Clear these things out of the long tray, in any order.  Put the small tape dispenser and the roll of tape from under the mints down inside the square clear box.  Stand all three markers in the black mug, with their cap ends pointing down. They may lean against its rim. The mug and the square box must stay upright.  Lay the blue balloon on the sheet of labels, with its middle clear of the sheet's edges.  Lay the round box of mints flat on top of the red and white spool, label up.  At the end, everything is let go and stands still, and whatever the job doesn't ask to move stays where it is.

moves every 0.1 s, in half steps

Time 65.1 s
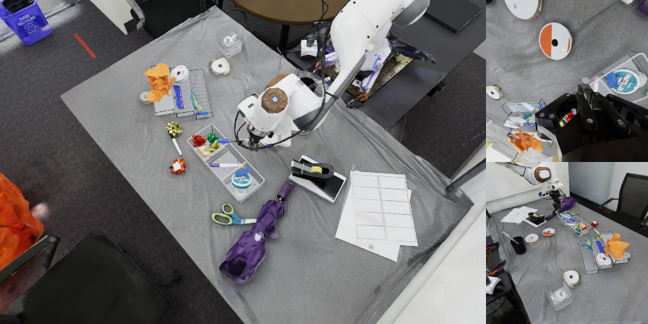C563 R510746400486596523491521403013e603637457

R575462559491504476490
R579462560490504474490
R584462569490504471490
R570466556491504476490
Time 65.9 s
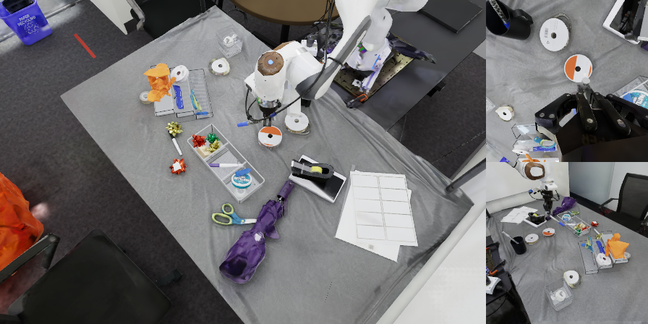C563 R524740417505598517492517402013e607622470

R565460554491504476490
R569458559490504474490
R575458564489504473490
R561462553490504477490
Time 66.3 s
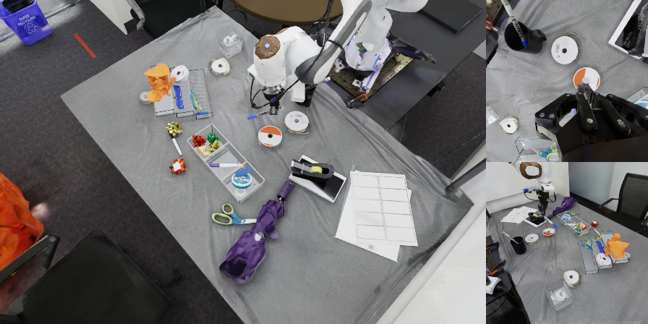C563 R532736425516598514492515401013e608616478

R561458555490504477490
R564456558491504476490
R570454566490506474490
R557460554491506478490
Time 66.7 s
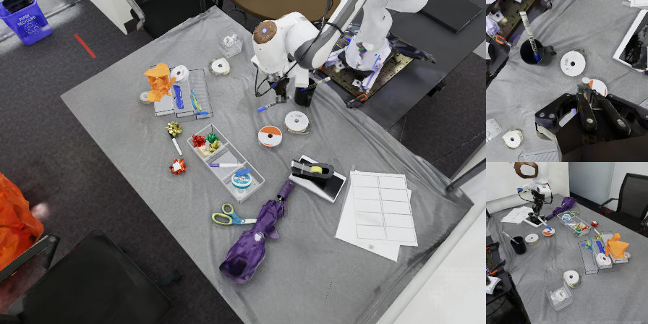C563 R540732435528596510492512401013e610611487

R557458557491506478490
R561456561490504477490
R563456564490504474490
R554460554491506478490
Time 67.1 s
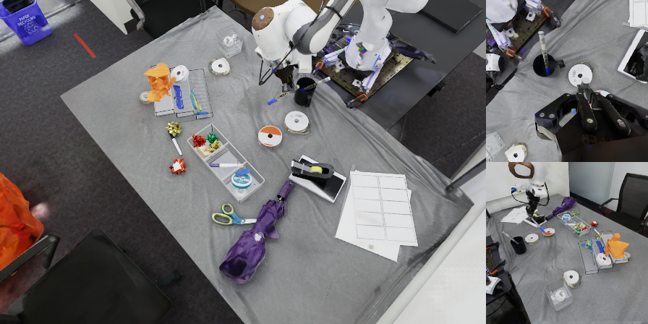C563 R547729443537593507492510401013e611608494

R547462546491506481490
R542464540494506484490
R538466536494504484490
R534468531494504487490
